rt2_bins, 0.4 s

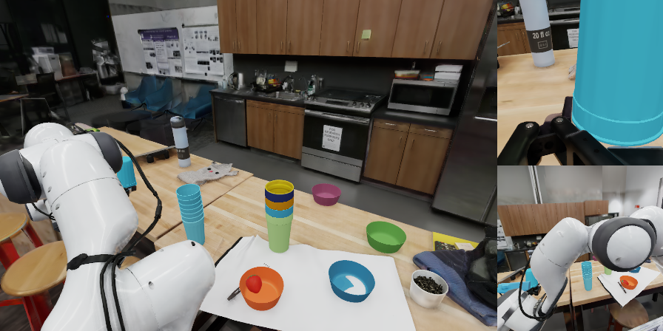R 638 -428 114, -12 -98 -16, -98 14 -11, 75. Camera -299 156 653, 47 -77 -43, -86 -51 -4

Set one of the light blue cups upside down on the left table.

0 141 126 100 129 136 130 140
